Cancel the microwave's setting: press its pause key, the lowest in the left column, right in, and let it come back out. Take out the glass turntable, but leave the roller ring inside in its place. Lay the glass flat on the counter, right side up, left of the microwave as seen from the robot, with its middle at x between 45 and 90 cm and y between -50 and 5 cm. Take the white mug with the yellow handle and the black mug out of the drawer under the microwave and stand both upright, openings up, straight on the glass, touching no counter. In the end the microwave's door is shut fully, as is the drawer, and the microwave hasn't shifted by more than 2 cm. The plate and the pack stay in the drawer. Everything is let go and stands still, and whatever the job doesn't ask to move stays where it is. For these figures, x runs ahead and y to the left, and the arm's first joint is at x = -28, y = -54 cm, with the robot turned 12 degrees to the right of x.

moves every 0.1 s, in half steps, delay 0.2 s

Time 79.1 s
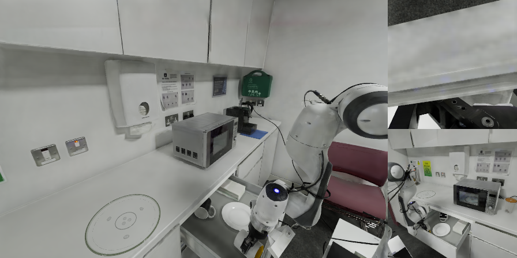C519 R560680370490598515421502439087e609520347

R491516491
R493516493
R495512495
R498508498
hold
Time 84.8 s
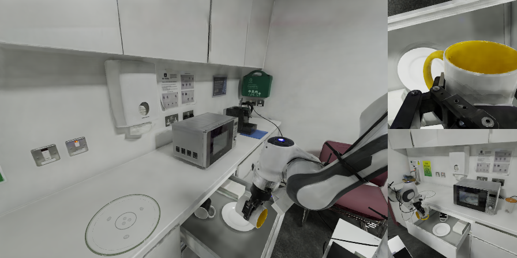C519 R558634371491599514420501440081e648505315

R492492501
R496496501
hold
hold
hold
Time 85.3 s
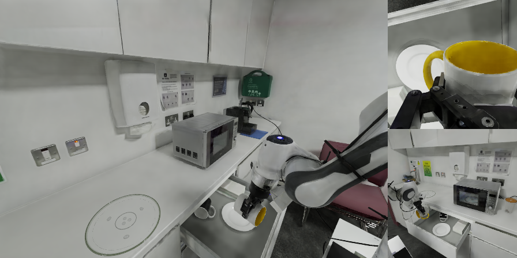C519 R556633372490599514421501439081e648505315

hold
R498500500498502502490e498500502
R486498498497506505490e495500507
R467492499491510509490e488500516
R445486498488516512490e480500525
R421482498480522517490e467500537
R401480499475530520490e455500551
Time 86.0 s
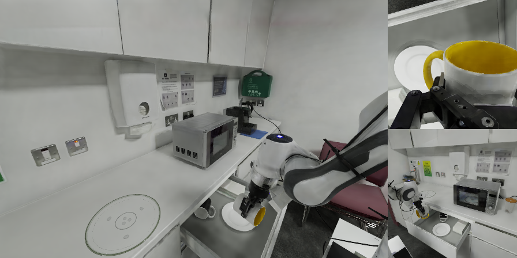C519 R554631371487598511418496443081e648505317

R381480502469536523490e442502561
R365480506463542524490e430506571
R352478510459550526490e418510577
R338480514454554527490e411516580
R329480521451558525490e401524580
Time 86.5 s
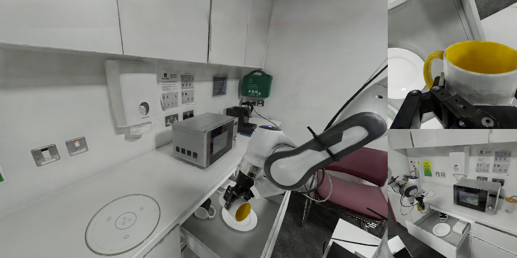C519 R534624370472596498411473463081e642505323

R322484529447562526490e392532579
R315486536445564524490e384540576
R312492542441566525490e379550573
R311496548439568525490e375560567
R312502554439568523490e371568560
